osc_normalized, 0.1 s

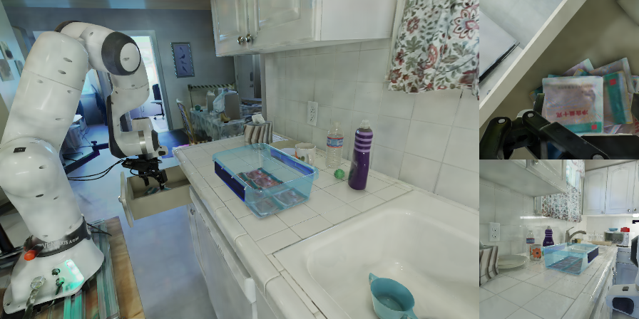R 309 384 -91, -1 7 -100, -57 82 7, 88. Camera 156 -695 438, 47 79 -38, 84 -53 -7

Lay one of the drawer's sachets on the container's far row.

[0.015, -0.003, -0.009, 0.004, 0.000, 0.017, -1.00]
